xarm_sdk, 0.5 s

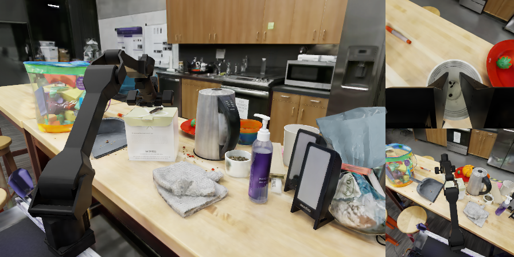R 566 307 112, 61 32 -72, 48 -88 1, 17. Camera -163 -399 362, 78 54 -33, 57 -82 -1
arm.set_servo_cartesian([565.8, 307.4, 112.1, 179.3, -43.9, 28.9])
arm.set_gripper_position(170)

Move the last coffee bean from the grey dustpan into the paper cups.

arm.set_servo_cartesian([481.8, 329.3, 128.5, 177.9, -33.2, 35.8])
arm.set_gripper_position(177)
